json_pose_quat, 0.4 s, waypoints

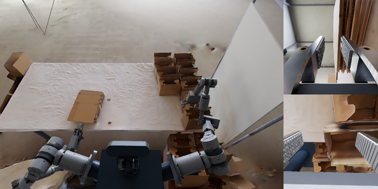R 459 -420 231, 1 0 -100, -1 -100 0, 81. L 351 470 89, 100 -9 0, 0 0 -100, 28. Camera -155 -49 1306, 56 1 -83, 1 -100 0
{"right": {"position": [0.459, -0.420, 0.231], "rotation": [0.002, -1.000, 0.007, -0.006], "gripper": 0.081}, "left": {"position": [0.351, 0.470, 0.089], "rotation": [0.476, -0.476, 0.523, -0.523], "gripper": 0.028}}

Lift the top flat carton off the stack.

{"right": {"position": [0.460, -0.419, 0.231], "rotation": [0.002, -1.000, 0.008, -0.006]}, "left": {"position": [0.365, 0.467, 0.076], "rotation": [0.473, -0.474, 0.525, -0.525], "gripper": 0.024}}
